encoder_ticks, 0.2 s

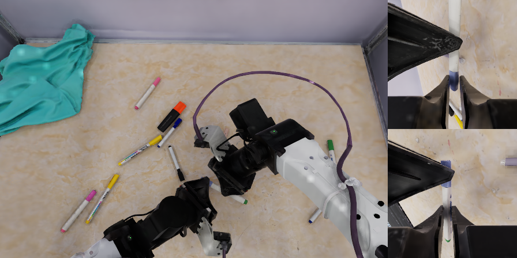R joints 27 106 78 -55 -32 -29, 267 -87 82, -17 54 -83, 80 -41 -43, 12. L joints -55 96 39 27 1 71, 274 -41 78, 47 -73 -51, -55 21 -81, 11. Camera 163 -17 747, 36 1 -93, 1 -100 -1
2351,3254,2936,1420,1681,1715,12,1421,3142,2496,2354,2064,2857,11

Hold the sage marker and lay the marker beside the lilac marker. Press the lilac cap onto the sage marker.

2361,3265,2960,1409,1678,1710,0,1411,3129,2493,2336,2030,2857,32
